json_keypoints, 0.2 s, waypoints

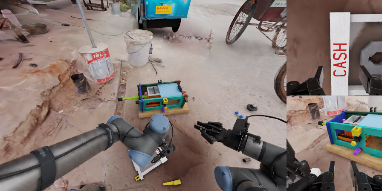R 338 -255 252, 60 70 -39, 70 -70 -17, 27. L 283 -52 84, 3 -4 -100, -51 86 -5, 59. Camera 94 4 750, 66 6 -75, 6 -100 -3
{"right": {"points": [265.6, -338.4, 298.3, 321.8, -238.5, 255.7, 354.4, -271.1, 247.9]}, "left": {"points": [280.1, -47.0, 204.1, 263.4, -18.5, 82.2, 303.5, -85.9, 86.3]}}

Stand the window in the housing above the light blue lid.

{"right": {"points": [265.7, -338.4, 298.3, 321.6, -238.3, 255.7, 354.5, -271.2, 247.8]}, "left": {"points": [280.5, -47.3, 178.2, 263.3, -18.9, 56.3, 303.6, -86.5, 60.3]}}
